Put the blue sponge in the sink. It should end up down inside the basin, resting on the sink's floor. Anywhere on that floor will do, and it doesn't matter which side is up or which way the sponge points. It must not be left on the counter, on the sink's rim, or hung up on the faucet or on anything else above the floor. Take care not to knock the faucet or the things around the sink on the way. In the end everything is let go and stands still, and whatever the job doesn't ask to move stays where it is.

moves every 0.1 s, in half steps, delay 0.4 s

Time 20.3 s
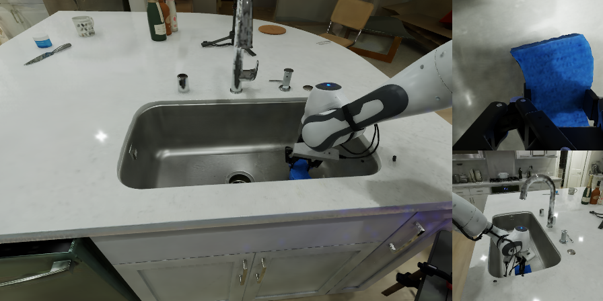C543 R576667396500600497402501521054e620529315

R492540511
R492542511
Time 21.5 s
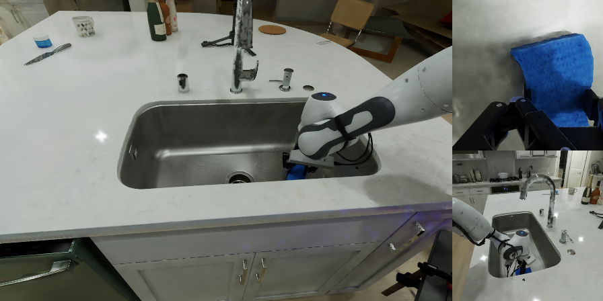C543 R575674397500600499402500521054e619535318

R498510502502498498533
R500508502502498498533
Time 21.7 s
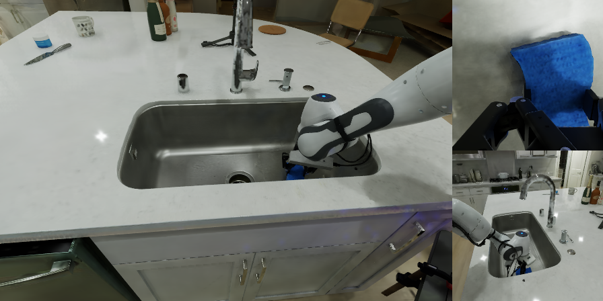C543 R575675397500600499402500521054e619535318

R500504502502498498533
R502500502500500498526
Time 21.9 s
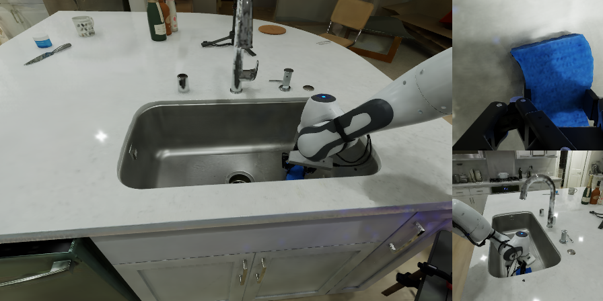C543 R575675397499600499402500521054e619535318

R504468501500500498517
R505438503500500498508
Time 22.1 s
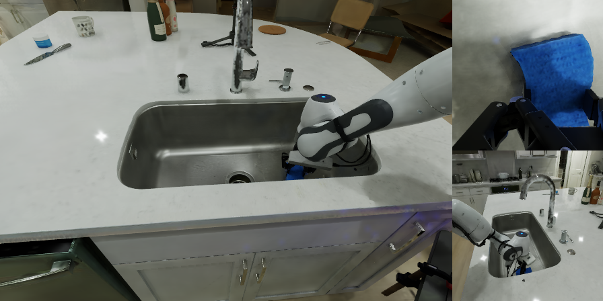C543 R574675397499600499402499521061e619536318

R506392501
R511354494
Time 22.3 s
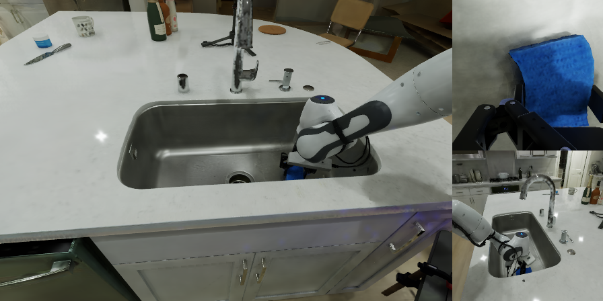C543 R574676397499600500402499521079e618536318

R516326483
R522360474495500495500
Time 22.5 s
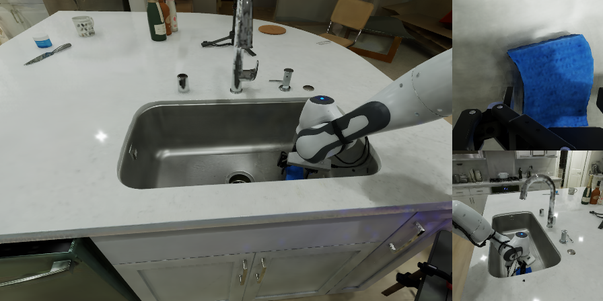C543 R573675398499600500402499521087e618536318

R527362466495500495500
R530362461493500493500
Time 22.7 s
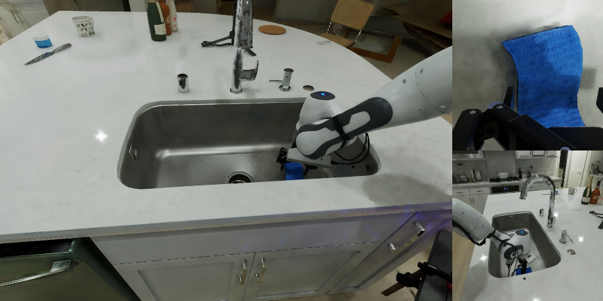C543 R572669401498600502402497521087e619533317

R530350461493500493500
R531344463495500493500
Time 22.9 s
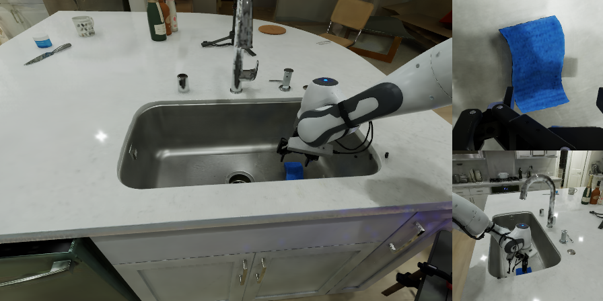C543 R571657403497600502402497521087e621527314

R531344463495500493500
R533364463495500493500
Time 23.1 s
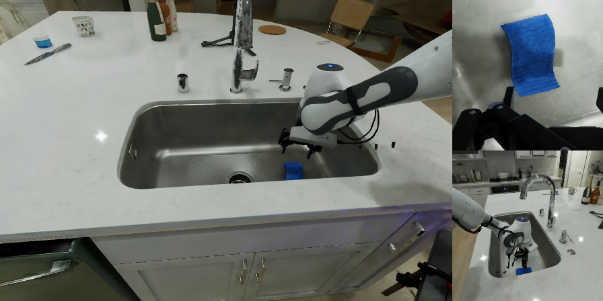C543 R571649402497600502402497521087e622522312

R533384463495500493500
R533410465495500493500
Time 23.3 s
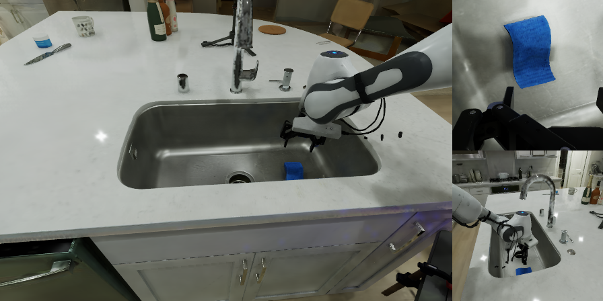C543 R570638402497600502402497521087e624518309

R531426467495500493500
R532446469495500493500
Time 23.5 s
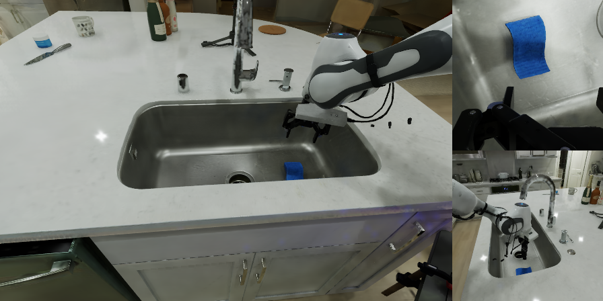C543 R570628402497600502402497521087e625513306

R530458471495500493500
R528470473497500492500
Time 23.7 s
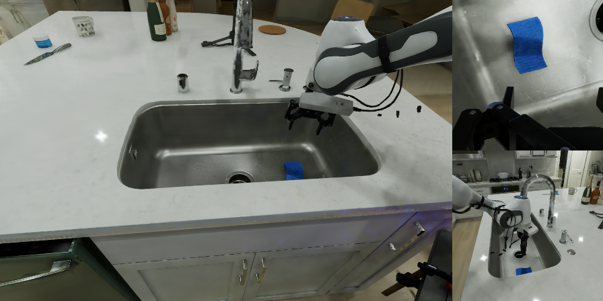C543 R571621402497600502402497521087e627510304

R527478476497500492500
R527482476497500492500
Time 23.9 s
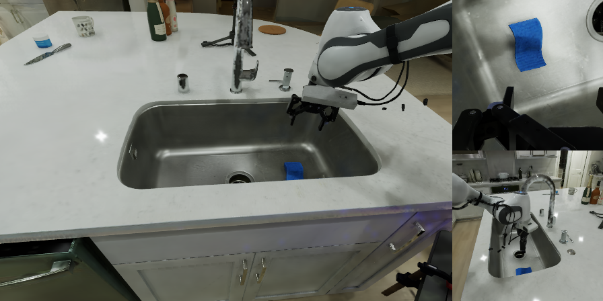C543 R571617401497600502402497521087e628509302

R529482475497498492500
R529482475497498492500
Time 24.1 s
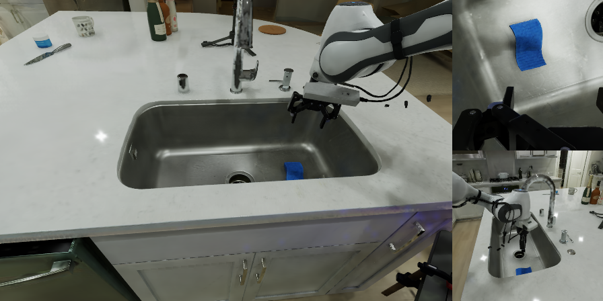C543 R571616401497600501402497521087e628508302

R529482475497498492500
R525484478497498492500
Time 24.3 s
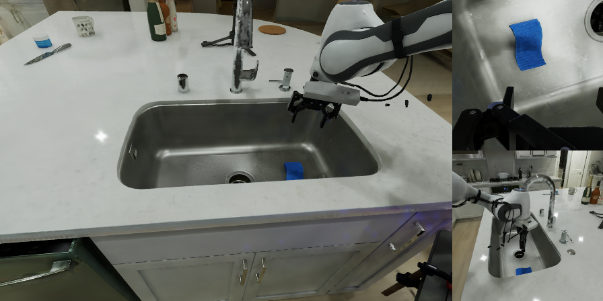C543 R571615401497600502402497521087e628508302

R520486483
R512492488
R505498495
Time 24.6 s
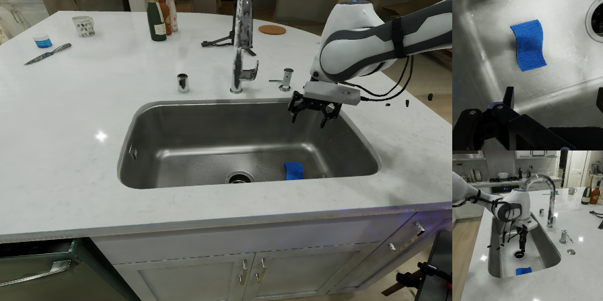C543 R572615400498600501402498521087e628507301

R502504500
R498506502
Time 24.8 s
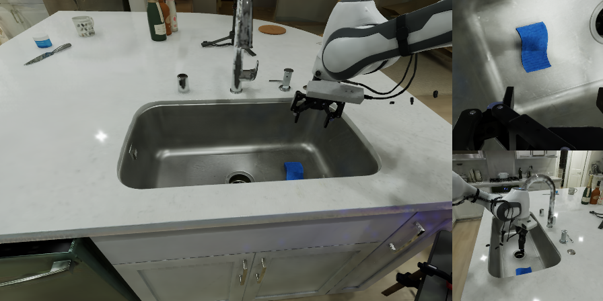C543 R574613398500600500402500521087e629506300

R497504505
R497504505
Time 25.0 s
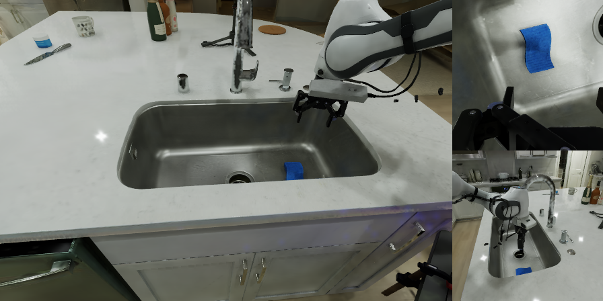C543 R575613397500600500402500520087e629505299

R495502507
R495502507
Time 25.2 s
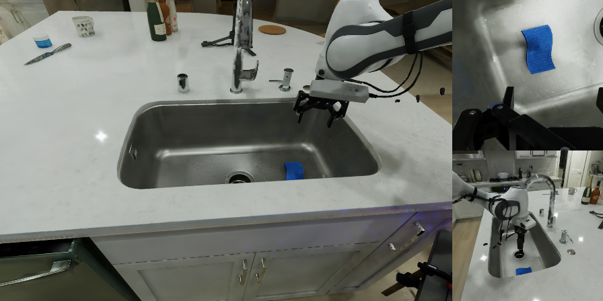C543 R575613397501600499402501520087e629505299

R497502507
R497502507
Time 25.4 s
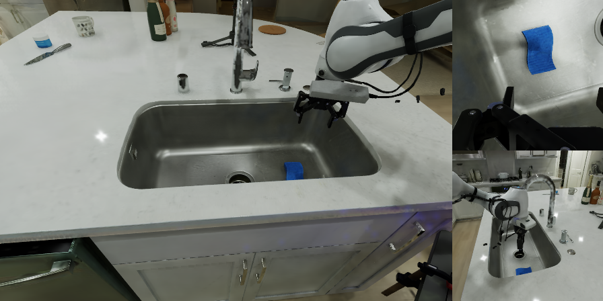C543 R575613397501600499402501520087e629505299

R497502507
R497502507
R497502507
R497502507
R497502507
R497502507
R497502505
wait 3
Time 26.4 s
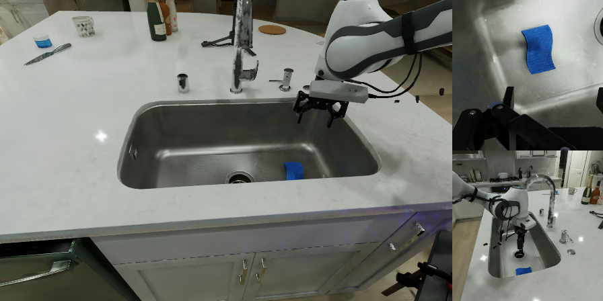C543 R575613397501600500402501520087e629506299

hold
hold
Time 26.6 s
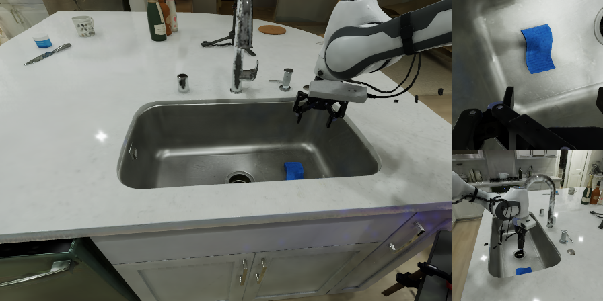C543 R574613398501600500402501520087e629506300

hold
hold
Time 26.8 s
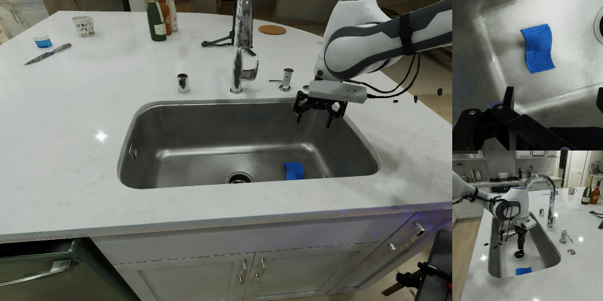C543 R574613398501600500402501520087e629506300

hold
hold
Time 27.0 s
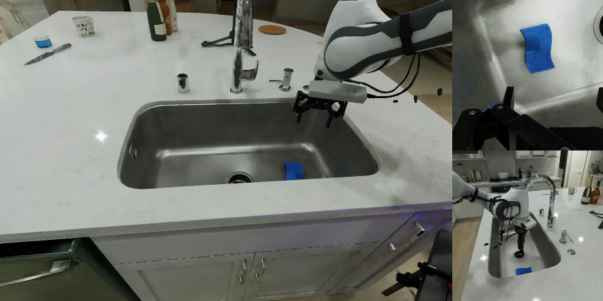C543 R574613398501600500402501520087e629506300

hold
hold
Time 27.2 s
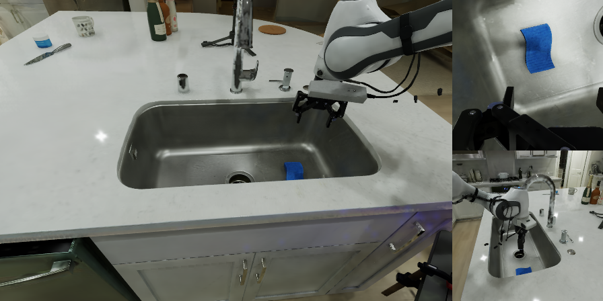C543 R574613398501600500402501520087e629506300

hold
hold
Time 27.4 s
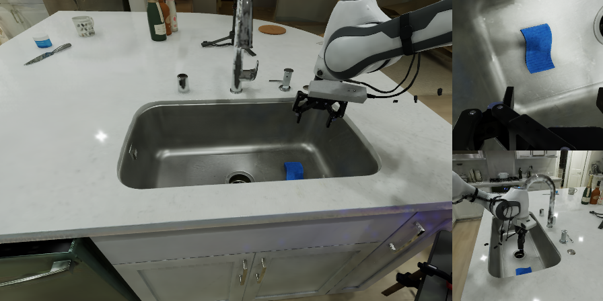C543 R574613398501600500402501520087e629506300

hold
hold
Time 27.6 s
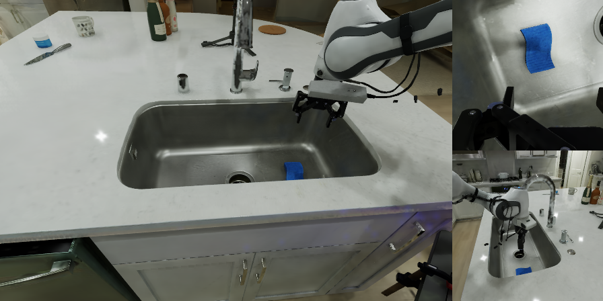C543 R574613398501600500402501520087e629506300

done
